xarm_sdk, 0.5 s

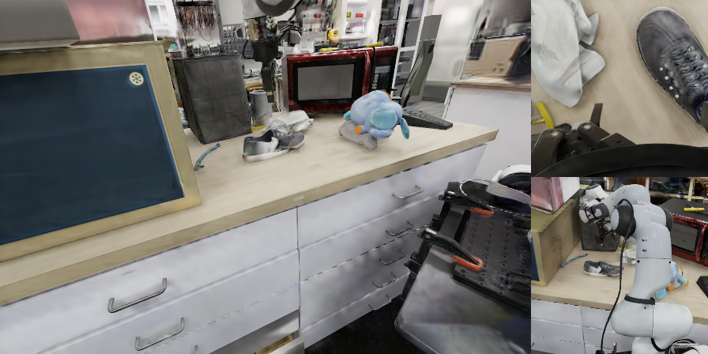R 709 37 175, 10 -23 -97, -63 74 -24, 88. Camera 192 565 283, 65 -58 -48, -70 -71 -9
arm.set_servo_cartesian([709.5, 36.8, 174.6, -166.2, -3.9, -140.6])
arm.set_gripper_position(850)

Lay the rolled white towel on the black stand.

arm.set_servo_cartesian([724.4, -40.5, 183.5, -170.6, 6.5, -165.0])
arm.set_gripper_position(847)
